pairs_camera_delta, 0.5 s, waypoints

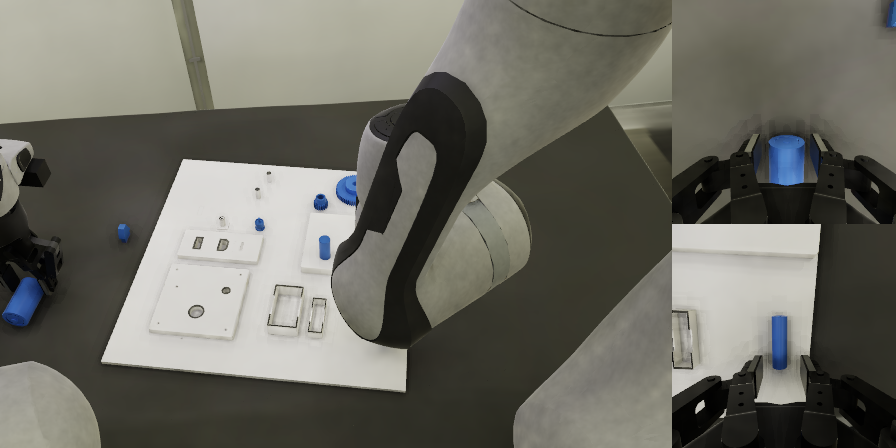R 65 130 784, 0 67 74, 100 4 -4, 34. L -415 77 841, 0 67 74, 100 8 -7, 44. Camera 702, 0 -67 -74

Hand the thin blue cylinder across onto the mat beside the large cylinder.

R: position x=-1 y=+1 z=+7 rotation rx=-0.2 ry=+0.2 rz=+0.2 grip=+1 | L: position x=+2 y=-20 z=-29 rotation rx=-0.3 ry=+0.6 rz=+0.0
